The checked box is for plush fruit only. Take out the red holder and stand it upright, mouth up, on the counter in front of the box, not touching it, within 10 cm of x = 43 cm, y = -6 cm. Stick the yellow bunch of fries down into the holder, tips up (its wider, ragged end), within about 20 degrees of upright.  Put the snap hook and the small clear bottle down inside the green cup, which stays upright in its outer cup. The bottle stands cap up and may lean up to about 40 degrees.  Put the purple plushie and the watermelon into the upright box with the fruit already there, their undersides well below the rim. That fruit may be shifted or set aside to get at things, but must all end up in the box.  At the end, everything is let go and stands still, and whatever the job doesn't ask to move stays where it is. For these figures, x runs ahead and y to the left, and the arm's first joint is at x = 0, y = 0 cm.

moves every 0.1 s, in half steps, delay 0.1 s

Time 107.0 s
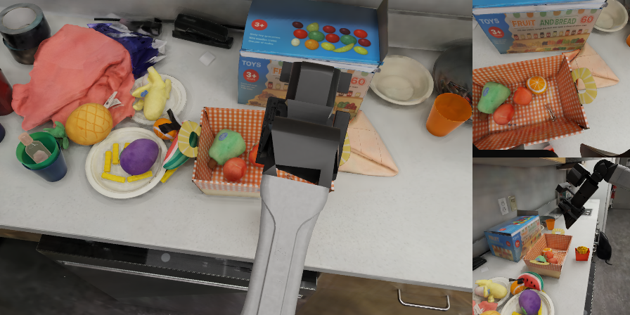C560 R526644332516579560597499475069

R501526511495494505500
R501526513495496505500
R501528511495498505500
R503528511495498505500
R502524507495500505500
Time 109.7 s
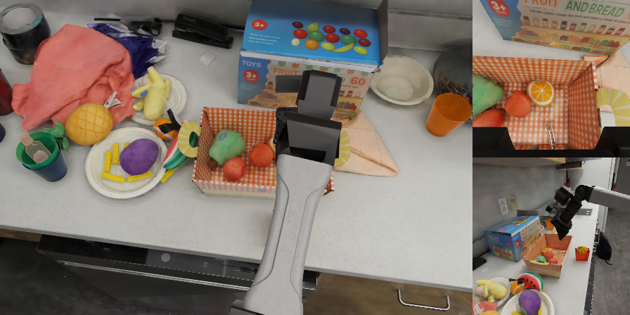C560 R529665345504583556600497497027

R504570509487494503506
R503548505491496502500
R503544505491496502500
R503536503494496500500
R503532505496498501500
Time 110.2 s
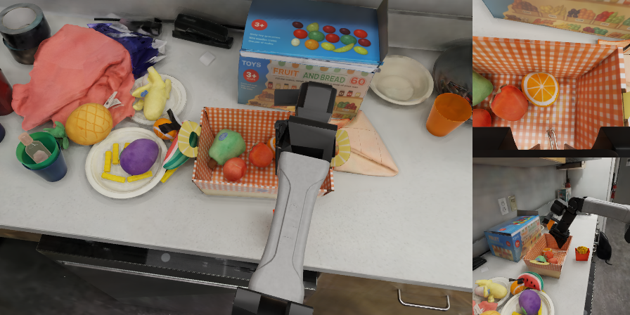C560 R530678345501588548600500499029

R503530503496498501500
R502534501494498500500
R502538501494498500500
R502534501494498500500
R502528499494498500500
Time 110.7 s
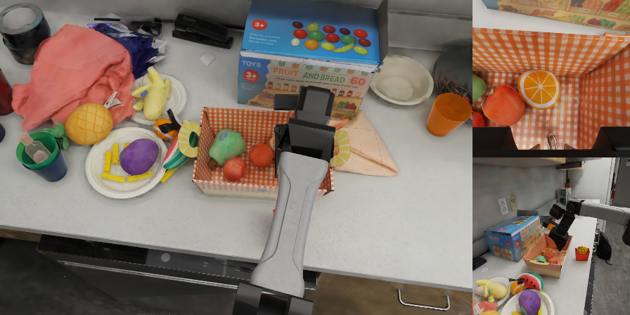C560 R530683346500589546600500499029

R502524499
R504516501
R504510501498498499500
R503502497
R503494503
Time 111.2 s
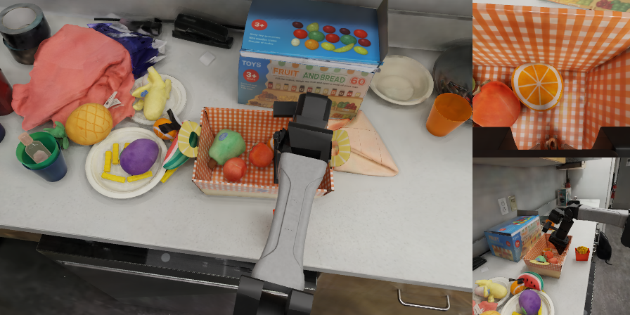C560 R529688345499591542600502499029

R505496505
R505496505
R505496505
R505496505
R505496505
R503496505
R503496505
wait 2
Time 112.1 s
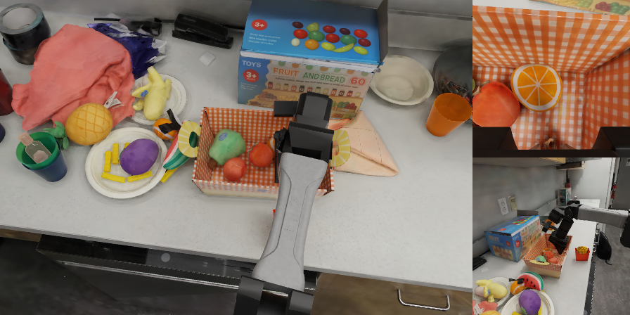C560 R530688346499590543600501500029

hold
hold
R499500498498500499470
R499500498498500499470
R498500499500500500484
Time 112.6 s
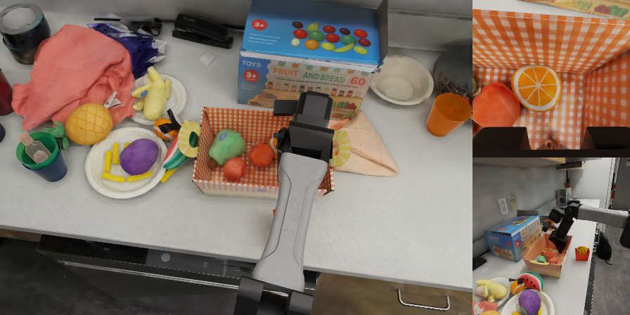C560 R530687346499590543600501500015

R498500499500500500485
R499500498500500500485
hold
R497500495
R499500496
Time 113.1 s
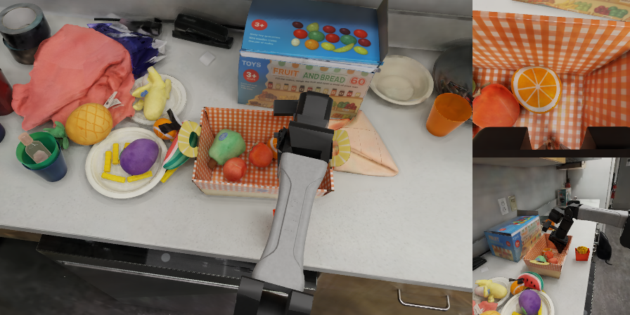C560 R530688346499590543600501500015

R499498496
R499498496
R499498496
R499498496
hold
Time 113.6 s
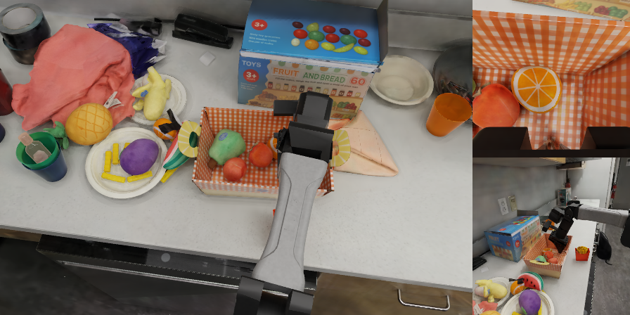C560 R530688346499590543600501500015

hold
hold
R498492499
R498486499502500501490
R502462509509500496490
R504444516518500496490
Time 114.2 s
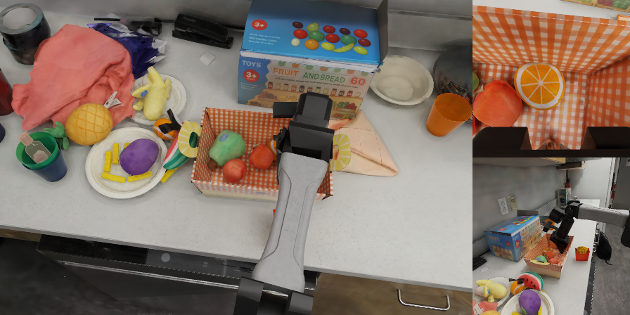C560 R529687344499591541600502500015

R504406516525500492490
R503368513533500492490
R502330509540500490490
R502356509536500491490
R501356504536500491490
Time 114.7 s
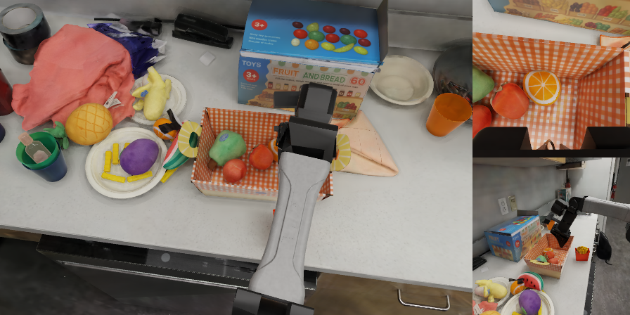C560 R529674344501587549600499500015

R492358498536498491490
R486350492536498491490
R463350492537494493490
R443356497537488493490
R420388504532484498490
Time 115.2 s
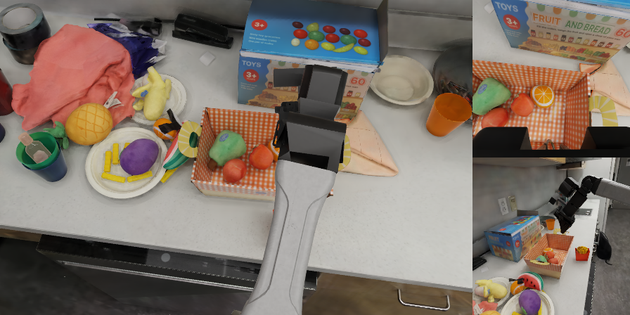C560 R528652342505577563600494500015

R400422511524478502490
R395450514517478505490
R398464510514478508490
R399462507516480508490
R399452500518480509490
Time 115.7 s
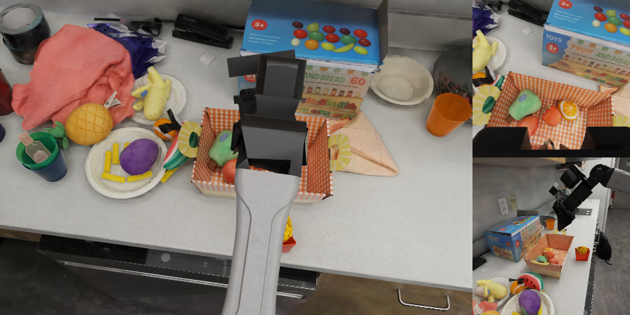C560 R511644343495571570599494513015

R424446499517486506490
R423446494517484506490
R419450493519484507490
R406454490518480509490
R420456491514484508490
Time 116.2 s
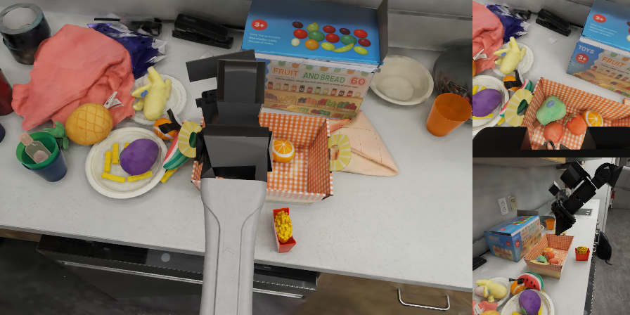C560 R496642343485567572597496524015

R419456487514484510490
R419458487516484510490
R405460483516480510490
R423458486514484510490
R421462487514482510490
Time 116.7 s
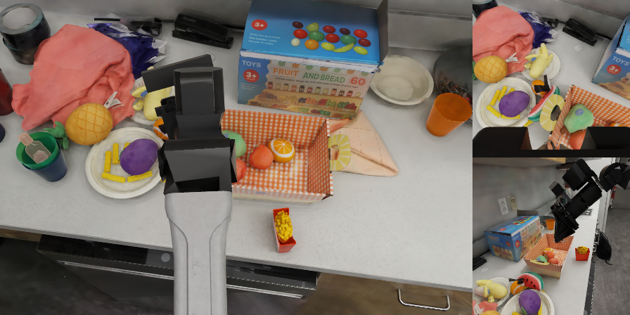C560 R481641340474564572594499535015

R418466489516482510490
R406470488518478511490
R423470488514482510490
R423470488514482510490
R420468491516482510490
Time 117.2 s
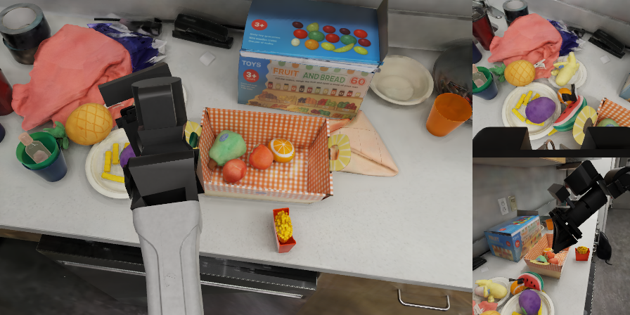C560 R466642339463560571589500546015

R406472488516480510490
R424470488512482509490
R424470488512482511490
R420468491515482512490
R411476491515480512490
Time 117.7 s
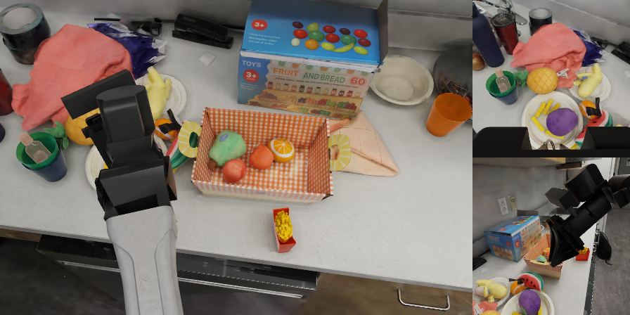C560 R453643338453554569583501556015

R423476486510482509490
R429472486510484509490
R439472494512486509490
R441476497510486509490
R444484494508486508490
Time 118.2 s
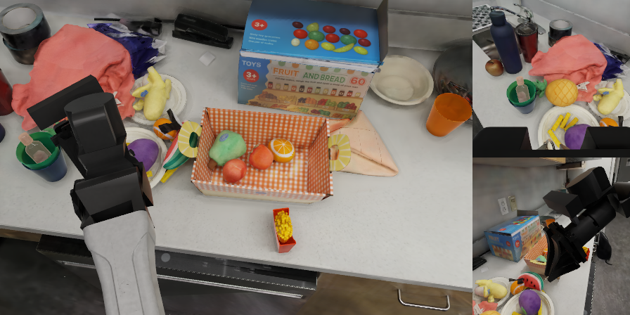C560 R440643336444549566577500564015

R449486497506488508490
R455490497504490507490
R461494498505492505490
R463494501505492505490
R463498501503492505490
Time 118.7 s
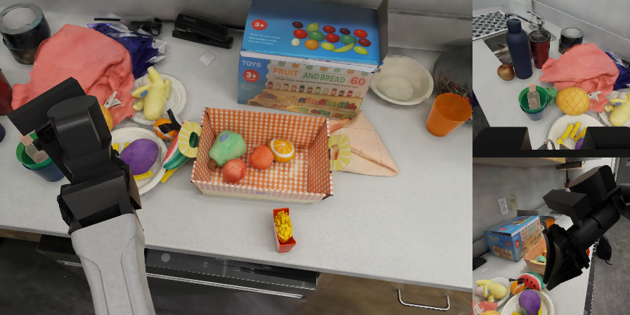C560 R434641335439546565573500569015

R463498501503492505490
R464498503503494505490
R468500504501494504490
R474502506
R478502507
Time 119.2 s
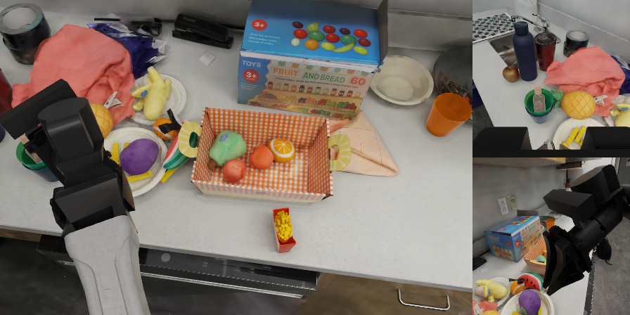C560 R432641334437545563571500571015

R480502507
R480502507
R481498508
R486492505
R493482504505500503490
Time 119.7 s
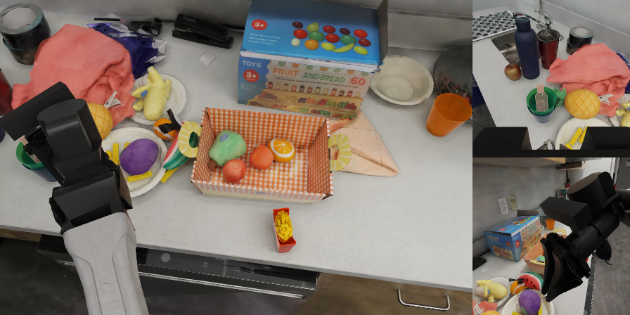C560 R430644335436546562570501571015

R497478503505500503490
R499482502
R500488500
R502496499
hold
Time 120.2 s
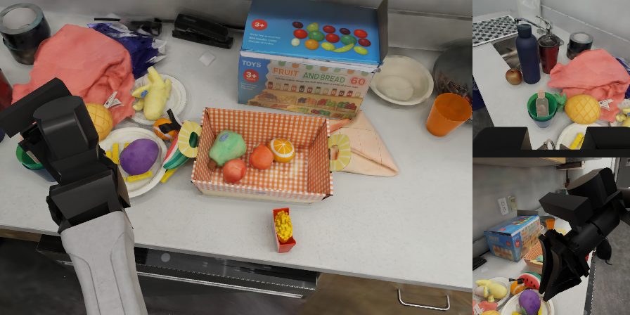C560 R429641336435543563570501572015

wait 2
R494502507502502501490
R484504514502504501490
R463510532504508501490
R444520549504514501490
R452528547502514501490
R452534547502518501490
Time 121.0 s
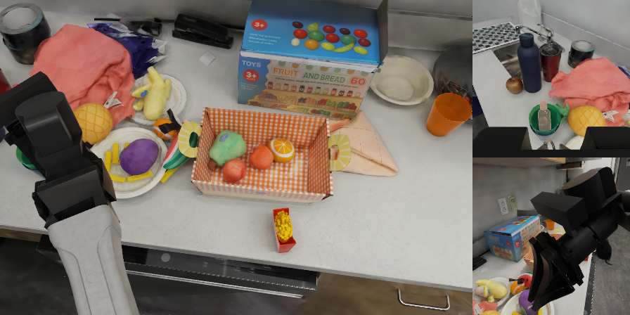C560 R421641339434540564570500571015

R451530551503520503490
R447524554505522503490
R442536547503522503490
R442548547503522503490
R464544536499518502490
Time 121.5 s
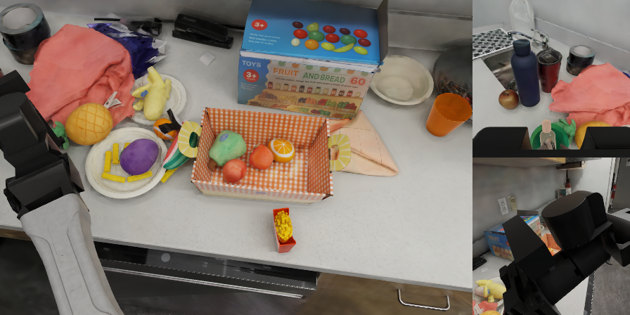C560 R408646347438536570575500566015

R480554530496516499490
R491556527495514497490
R495558526495512495490
R495560519495508495490
R496550514495506495490
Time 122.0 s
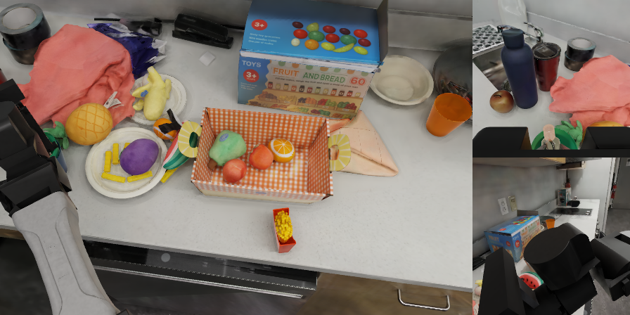C560 R403655351443538573579501561015

R499544510495504495490
R501542511495504495490
R501540511495504495490
R502536509497504495490
R502534509497504495490
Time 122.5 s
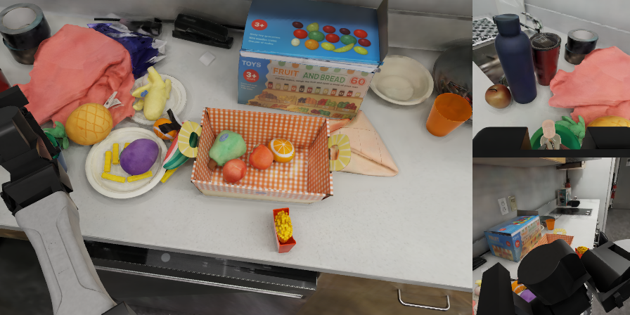C560 R402661352444540572579501561015

R502536507495504495490
R502540507495504495490
R502540507495504495490
R502536507495504495490
R502530507497504495490
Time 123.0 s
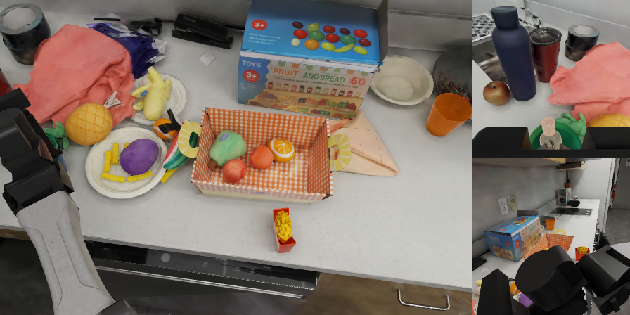C560 R402663353444542572579502561015

R502528507497504497490
R503524505497504497490
R503522505497504497490
R503524505497504495490
R503524505499504496490
R503520505
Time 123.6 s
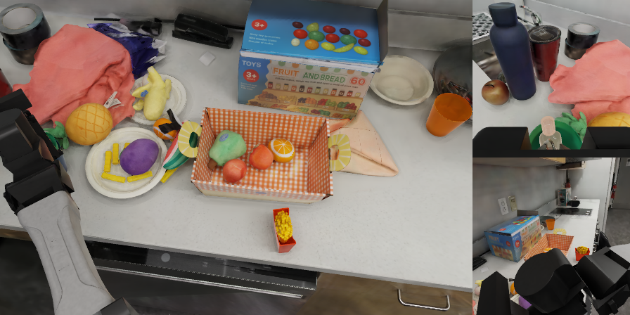C560 R402665353445542572580502560015

R503516503
R502510501
R500506500
R501506498
R499504498
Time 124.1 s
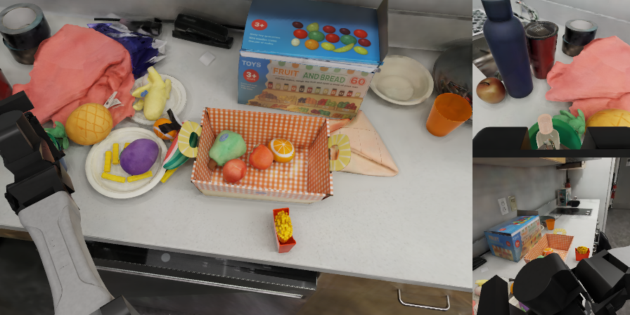C560 R402666353446543572581501559015

R501506498
R501508498
R502508499
R502506499
R502506499
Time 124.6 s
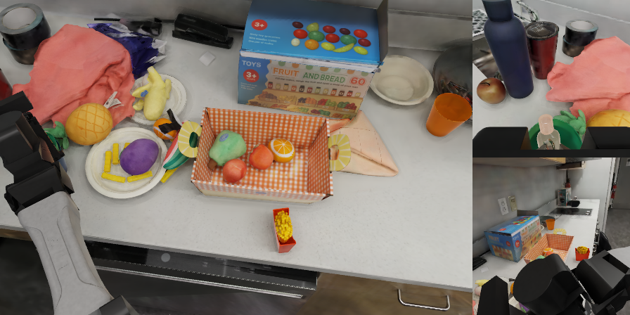C560 R402666353446543572581501559015

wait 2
R500494500
R500494500
R500494500
R499494502500500500514
R499494502500500500511
